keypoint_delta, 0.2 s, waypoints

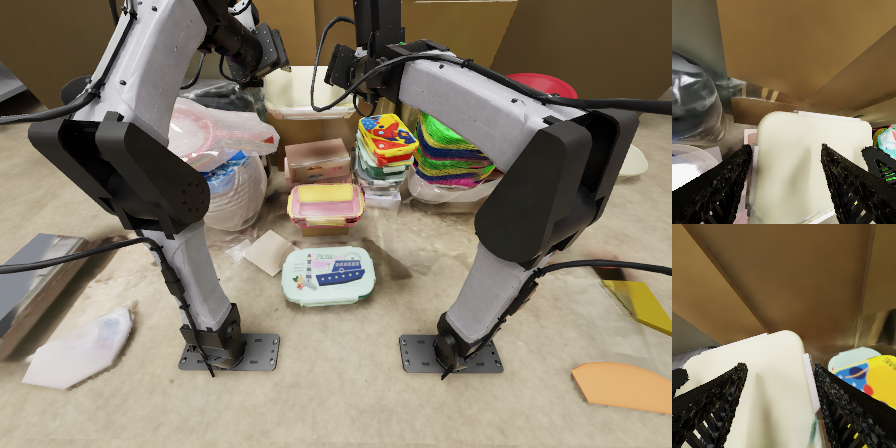R 23 201 586, -25 35 90, 90 43 8, 72. L -141 188 580, 25 62 74, 92 -39 2, 72. Camera 553, -1 78 62, 100 1 0

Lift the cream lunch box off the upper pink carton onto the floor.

R499475449487492491473497502 L517483457498509493505501497
